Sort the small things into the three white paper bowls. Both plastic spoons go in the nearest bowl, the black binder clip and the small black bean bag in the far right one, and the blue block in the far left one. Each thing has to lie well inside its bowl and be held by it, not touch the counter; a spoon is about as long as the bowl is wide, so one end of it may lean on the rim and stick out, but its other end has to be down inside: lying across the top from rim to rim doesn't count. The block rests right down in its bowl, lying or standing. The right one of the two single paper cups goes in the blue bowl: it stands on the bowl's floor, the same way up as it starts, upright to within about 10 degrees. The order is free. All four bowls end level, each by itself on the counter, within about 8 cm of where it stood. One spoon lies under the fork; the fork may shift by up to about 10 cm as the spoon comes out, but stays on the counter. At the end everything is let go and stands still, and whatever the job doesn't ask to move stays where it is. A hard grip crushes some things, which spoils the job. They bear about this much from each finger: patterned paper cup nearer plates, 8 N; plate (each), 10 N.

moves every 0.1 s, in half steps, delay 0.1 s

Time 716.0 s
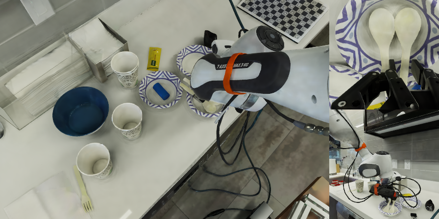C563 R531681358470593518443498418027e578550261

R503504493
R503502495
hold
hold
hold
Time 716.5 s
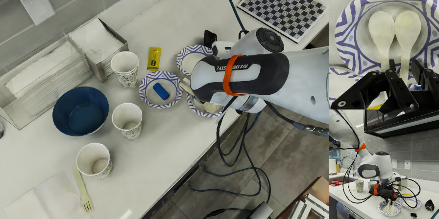C563 R531681358470594519443498418027e578550261

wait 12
R501482496
R503468491
R514444502499494494500
R526428512496490487500
R559444551490482477500
R588464588487476470500
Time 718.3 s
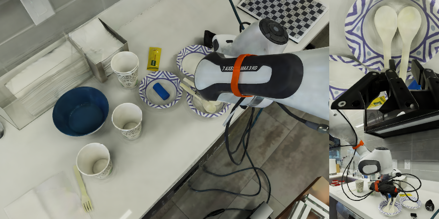C563 R533674359472594518447501415027e581549258

R608494621483470462528
R615518641480466457528
R600534635481466459526
R582542626481470461517
R555540598485476470508
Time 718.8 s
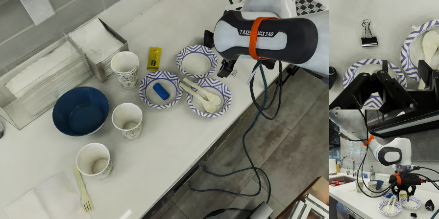C563 R551669376488599507465503406050e581552266

R537532575486482476500
R523524549491490483500
R516516532494494487500
R512512520494498489500
R513510514494498491500
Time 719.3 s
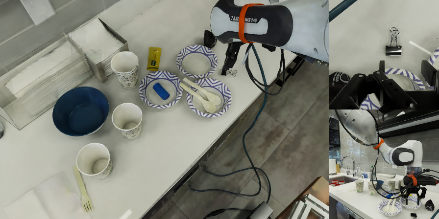C563 R556673385496600502473501404055e577558277

R512508512496498490500
R512510512496498490500
R510510512497500492500
R506510509
R501506506
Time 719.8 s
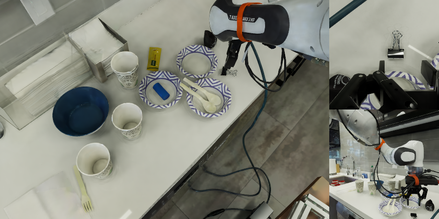C563 R558673386499600500475500403055e576560278

hold
hold
R497496496
R497496496
R499496496
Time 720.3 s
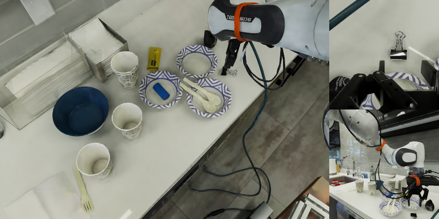C563 R558674387500600500474500403055e575561280

R499496496
R501498496
R501498496
R501498496
R501498496
R499498496
R499498496
R499498496
R499498496
R499498496
R501500496
R501502496
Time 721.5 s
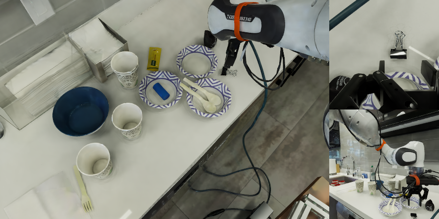C563 R558673387500600500474500404055e575561280

R501502496
hold
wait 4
R499516504502502500500
R501534506500504500500
R499560508
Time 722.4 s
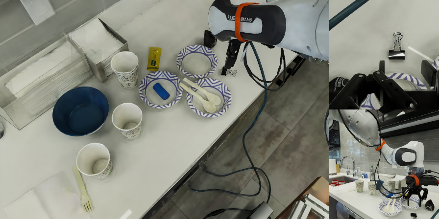C563 R558674386500600499473499404055e575561280

R498584513502506502500
R496590515502506502500
R494584513
R494564511
R493544509503504504500
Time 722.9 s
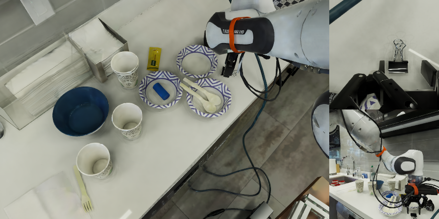C563 R559685385502600499472500404055e574563282

R492528512503504506500
R492518512503504506500
R490514512501504506500
R492512512501504506500
R492512512501504506460
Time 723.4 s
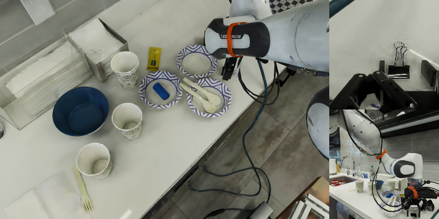C563 R559688385502600499472500404055e573564284

R492512512501504504460
R494512511501502504460
R496510511500502502460
R496506511500500502467
R497506509500500500469
